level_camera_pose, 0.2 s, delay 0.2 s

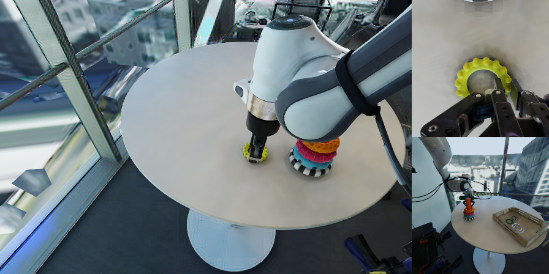R 126 483 386, 0 100 1, -27 0 -96, 14. Camera 499, 0 72 69, 100 1 0
R532621347500600501473500404014

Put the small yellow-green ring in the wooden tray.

R533610354499600502472502404000
